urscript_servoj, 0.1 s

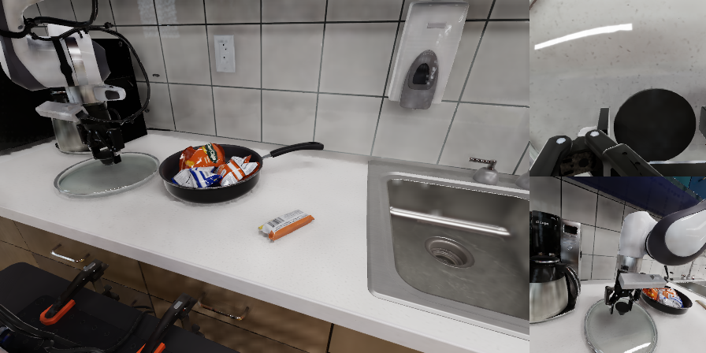R joints -4 36 40 -113 -33 137 55, 496 347 47, -1 0 -100, 2 100 0, 75. Camera 9 -328 361, 83 31 -47, 35 -94 0
servoj([-0.0636, 0.6207, 0.7001, -1.9802, -0.5723, 2.3916, 0.9630])
rq_move(37)

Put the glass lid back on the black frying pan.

servoj([-0.0655, 0.6057, 0.7006, -1.9928, -0.5756, 2.3958, 0.9762])
rq_move(158)
